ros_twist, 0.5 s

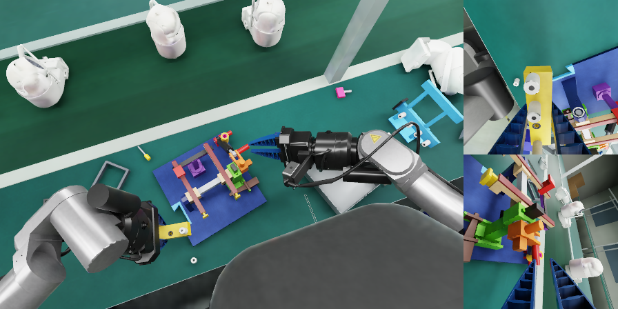R 392 -125 134, 45 80 -38, 52 11 85, 19. L 261 146 140, -2 -19 -98, 98 -19 1, 30. Camera 144 23 878, 31 -11 -94, -33 -95 0

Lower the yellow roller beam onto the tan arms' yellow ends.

right_twist: {linear: {x: 0.000, y: 0.000, z: 0.000}, angular: {x: 0.00, y: 0.00, z: 0.00}}
right_gripper: {position: 0.019}
left_twist: {linear: {x: -0.039, y: -0.052, z: 0.047}, angular: {x: 0.05, y: 0.11, z: 0.28}}
left_gripper: {position: 0.001}
